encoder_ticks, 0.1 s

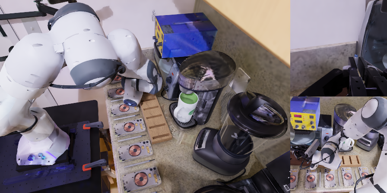R joints -21 45 40 -129 122 121 -5, 522 386 104, 42 91 1, 91 -42 0, 8. Camera 324 -455 749, 15 65 -75, 97 -23 0
1807,2564,2500,585,3435,3424,1992,8

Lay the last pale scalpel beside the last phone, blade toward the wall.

1795,2535,2515,567,3442,3426,2003,0
